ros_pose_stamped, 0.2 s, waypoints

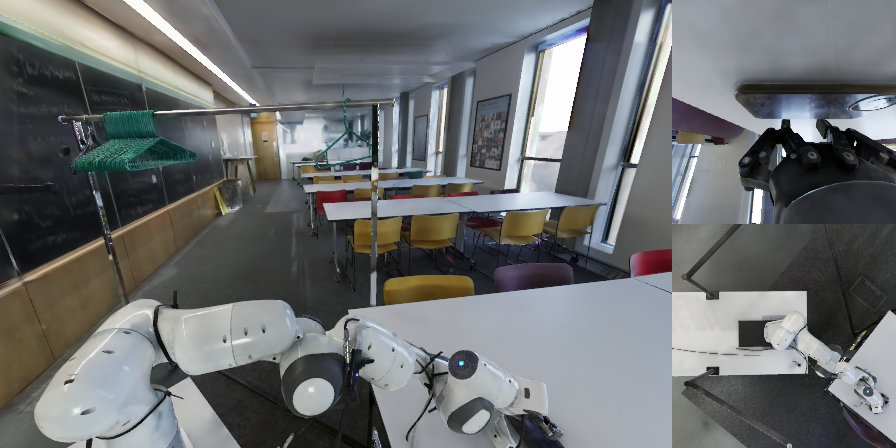R 723 -571 13, 57 -50 -65, 66 75 0, 50. Camera -22 -540 721, 70 66 -29, 68 -73 -3
pose: {position: {x: 0.7227, y: -0.5712, z: 0.0127}, orientation: {x: 0.319, y: 0.850, z: -0.147, w: 0.391}}
gripper: {position: 0.0500}

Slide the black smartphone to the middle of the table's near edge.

pose: {position: {x: 0.7038, y: -0.5593, z: 0.0085}, orientation: {x: 0.349, y: 0.864, z: -0.136, w: 0.337}}
gripper: {position: 0.0496}
